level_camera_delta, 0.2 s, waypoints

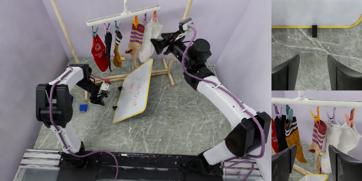R 112 399 564, -62 -24 75, 77 0 64, 61. L -155 735 442, 70 70 -12, -16 -1 -99, 52. Camera 831, 2 82 57, 100 -3 0

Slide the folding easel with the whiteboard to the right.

R500500500500500500499 L515532496499500493488
